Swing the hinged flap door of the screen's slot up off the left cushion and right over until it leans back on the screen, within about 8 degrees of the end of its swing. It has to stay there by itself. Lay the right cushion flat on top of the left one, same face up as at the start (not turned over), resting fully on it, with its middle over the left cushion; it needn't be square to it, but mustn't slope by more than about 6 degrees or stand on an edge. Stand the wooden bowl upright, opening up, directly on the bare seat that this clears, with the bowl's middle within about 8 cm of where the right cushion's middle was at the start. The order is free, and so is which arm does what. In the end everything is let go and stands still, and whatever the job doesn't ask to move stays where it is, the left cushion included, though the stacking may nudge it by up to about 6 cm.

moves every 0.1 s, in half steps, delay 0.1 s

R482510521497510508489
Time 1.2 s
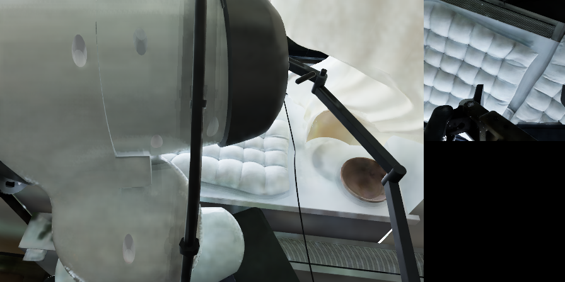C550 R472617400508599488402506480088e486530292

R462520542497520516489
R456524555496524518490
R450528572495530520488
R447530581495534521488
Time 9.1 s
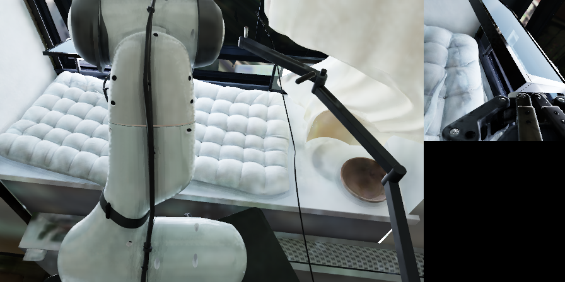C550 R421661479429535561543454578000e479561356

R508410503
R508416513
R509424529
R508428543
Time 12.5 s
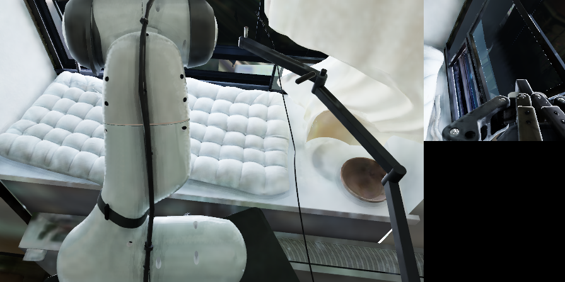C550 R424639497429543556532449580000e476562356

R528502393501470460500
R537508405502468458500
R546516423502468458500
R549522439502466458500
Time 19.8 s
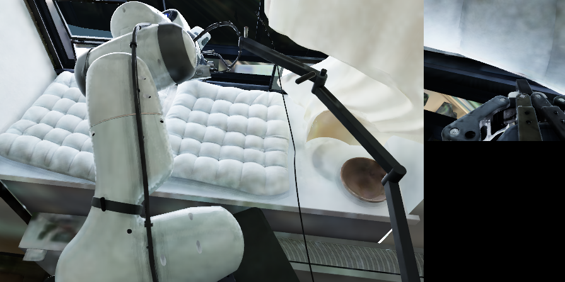C550 R494699492529590531404528510000e468587368

R482512456
R474512440
R467510425
R461508412
R459508403494504500500
R464508403494506500500
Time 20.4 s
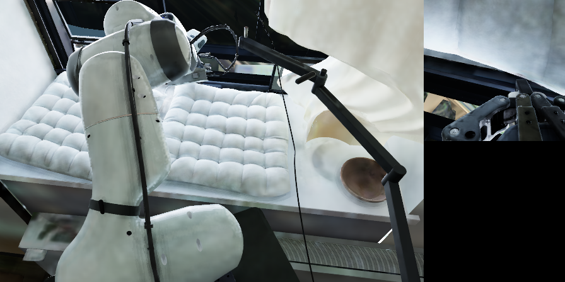C550 R490699488529590533404528509000e465584366

R471506405494506500500
R478506412494506500500
R486506425494506500500
R490506431494506498500
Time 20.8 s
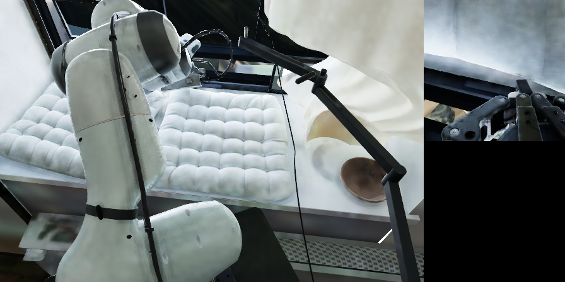C550 R486699482529590532404527509000e461580364

R491506433496506499500
R491506435496506499500
R491506435494506498500
R491506435494506498500
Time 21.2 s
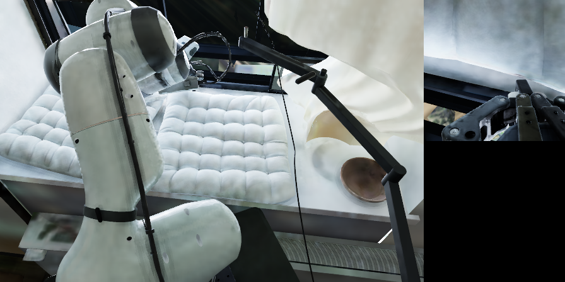C550 R485699479529590532404527509000e460577362

R490506437494504498500
R491508442494504498500
R493508447494504498500
R494508451494506498500
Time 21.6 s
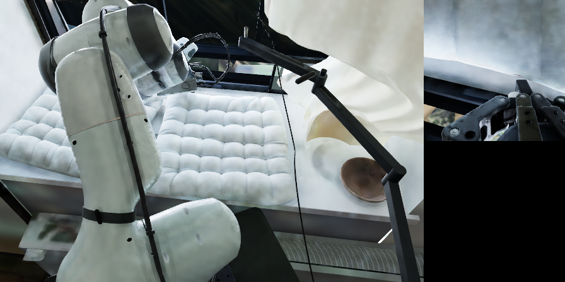C550 R484699477529590532404527509000e459576361

R495508454496506499500
R495508454496506499500
R496508456496504501500
R498508463496504501500
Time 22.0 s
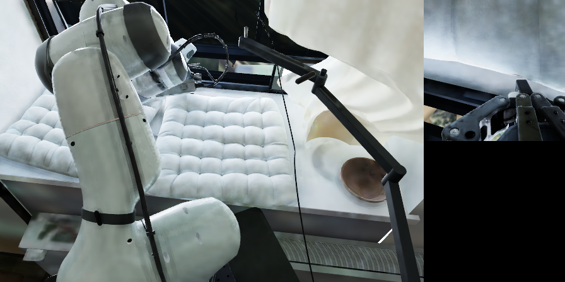C550 R483699475530590532405528510000e458575360

R500508475
R504510482
R506510489
R508508494
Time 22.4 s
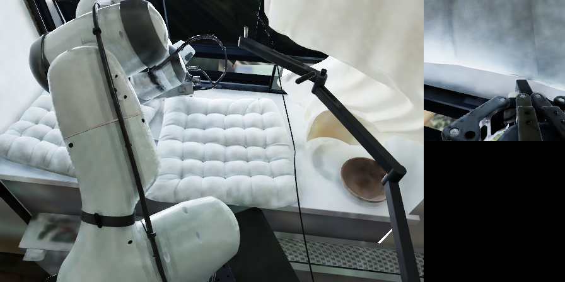C550 R482699472529590531404527511000e458573359

R508508496
R509508499
R509508499
R508508501
R508508501
R508508501
R508508501
R508508501
R508508501
R503466497
R498424493
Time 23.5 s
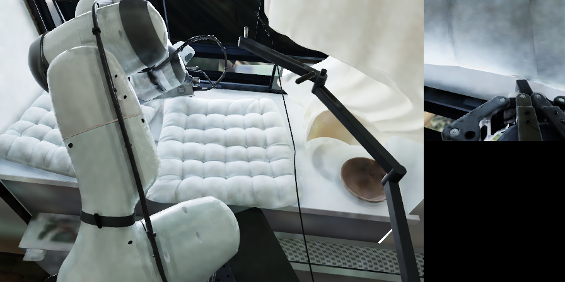C550 R482699471529591531404527511000e458571358

R491388476494500498500
R485360463492502497500
R480372447490504499500
R481398434487504500500
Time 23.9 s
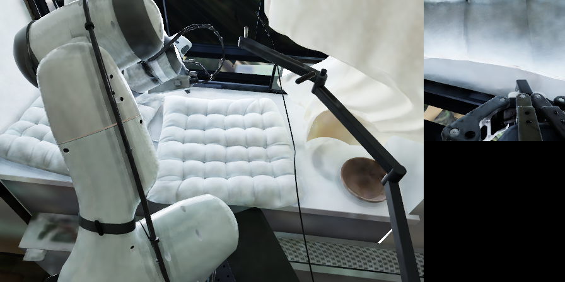C550 R480686465531591526405529511000e457563352

R482426424485506499500
R494450451490504499500
R495458452490504499540
R494460449490504499540
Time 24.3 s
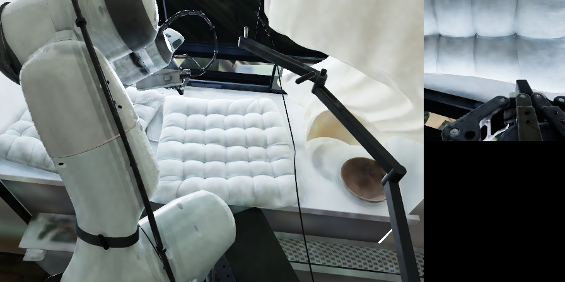C550 R476680452531593517405530510003e458553344

R491456440488506498540
R492456461492504497540
R490454461492502497540
R492454455493502495540
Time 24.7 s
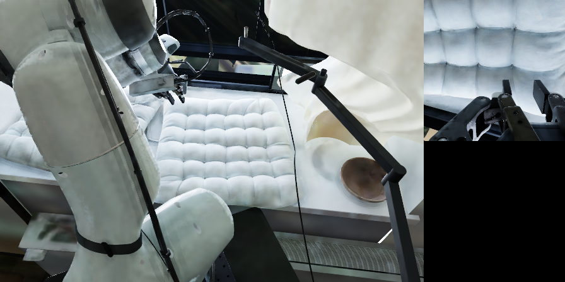C550 R474679440533594509406532510042e458549338

R492454444491504495540
R493456466495502496537
R493456464496500494527
R495456458496496492517
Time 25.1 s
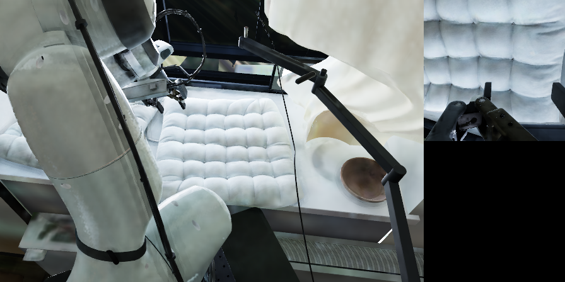C550 R472678428535593503407535508080e459544332

R496458446497494490508
R495460466500496494500
R496460463503492492500
R499460460504488489500
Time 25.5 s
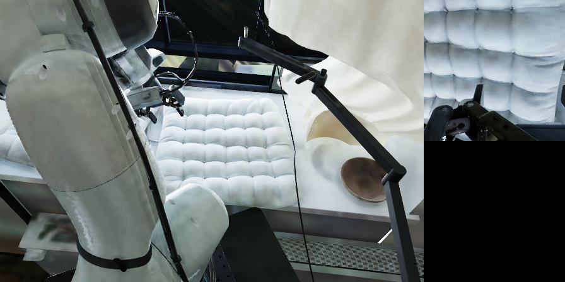C550 R471677417540592501408540503088e462540327

R499460447503484484500
R497462467504490489500
R497462465506486487500
R502462465510482484500
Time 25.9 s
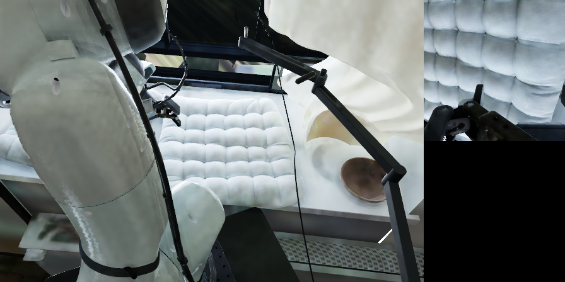C550 R470677405548588503412548494088e465537320

R503464467510480482500
R500464458511478481500
R499464453512476479500
R500464468512480483500
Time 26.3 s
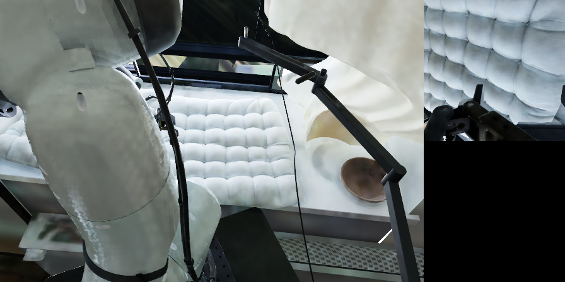C550 R470676393557581513420558484088e470534315

R497464465512478483500
R498464463513476481500
R497464473512480483500
R494466468513478481500
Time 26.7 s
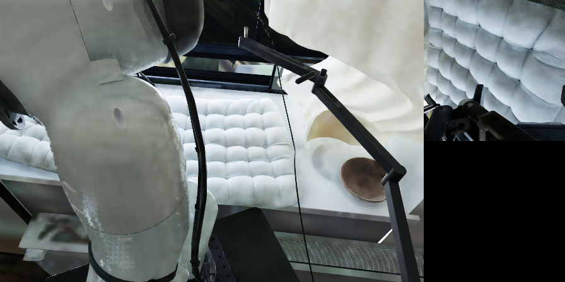C550 R471677381562575523430566474088e474532310

R493466464514476479500
R493466478513480481500
R492474480515476482500
R491480484517472481500
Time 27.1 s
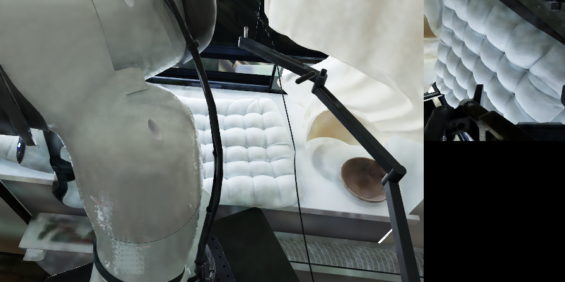C550 R471676370566567534441574467088e477531306

R493492491520466477500
R492502497522464478500
R488498515520474486500
R488506530520476486500
